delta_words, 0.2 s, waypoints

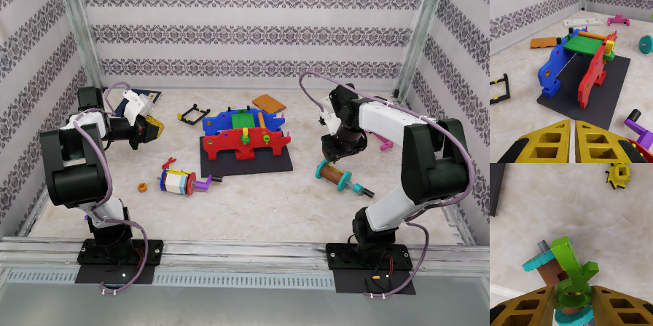R 254 715 789, 0 91 41, 94 -14 31, 25. L -228 639 815, 78 35 52, 54 4 -84, 0. Camera 820, 0 69 73, 100 0 0

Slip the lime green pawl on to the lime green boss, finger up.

R left 34 up 17 away 20 tipaway 15 cw 2 tipleft 1 close 25 L right 7 up 6 near 9 cw 3 tipright 3
